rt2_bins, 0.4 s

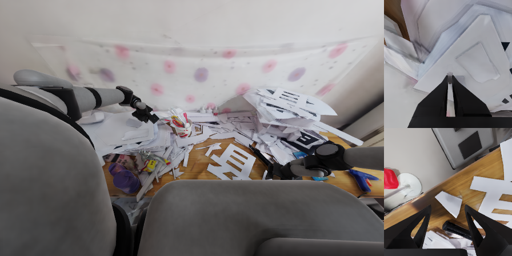R 238 -341 47, -4 4 -100, 52 86 1, 72. L 579 353 125, 18 13 -98, -84 53 -8, 8. Base. Camera 62 58 588, 70 0 -71, 0 -100 1

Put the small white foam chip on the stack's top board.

0 126 125 134 126 125 186 82 136 132 100 127 129 140 252 128 128 128
